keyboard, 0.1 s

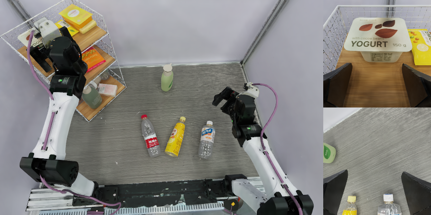R 296 716 386, 11 45 88, 90 34 -29, 88. L -406 479 472, -77 0 64, 64 1 77, 88. Camera 922, 0 90 44, 100 0 0

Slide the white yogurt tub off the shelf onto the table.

L> a5 f1 w5
